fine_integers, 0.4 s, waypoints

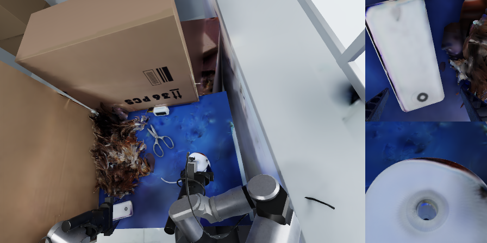R 351 -148 69, 72 -14 -68, -19 -98 1, 78. L 195 289 55, 18 6 -98, 98 -9 17, 91. Camera 252 -258 850, 39 19 -90, -12 -96 -25
35058,-14820,6889,27957,-2592,12138,7842,19470,28889,5548,22456,20688,2626,9135

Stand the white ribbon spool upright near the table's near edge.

35116,-14822,7059,27937,-2621,12226,3731,19278,29079,5500,22459,20806,2642,9056
